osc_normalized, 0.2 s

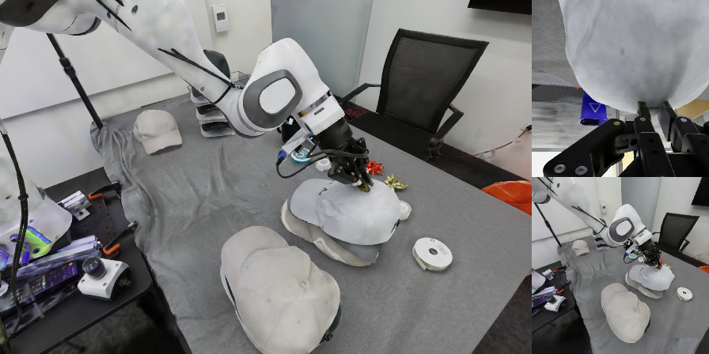R 668 -486 204, 25 -60 -76, 95 29 8, 16. Camera 265 -715 617, 40 63 -67, 81 -58 -6

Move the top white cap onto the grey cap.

[-0.001, 0.001, -0.005, 0.000, 0.000, 0.000, 0.99]
